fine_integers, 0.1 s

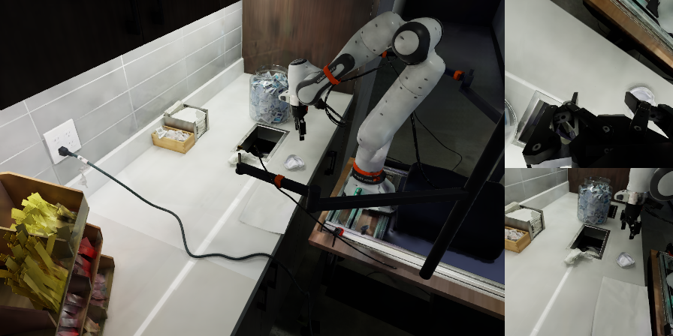R 327 -84 80, -11 -5 -99, -56 83 2, 87. Camera -102 1189 928, 37 -70 -62, -88 -48 2
32718,-8354,7988,8860,-28904,279,8734

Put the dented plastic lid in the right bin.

32900,-5284,8671,9059,-28748,540,8695
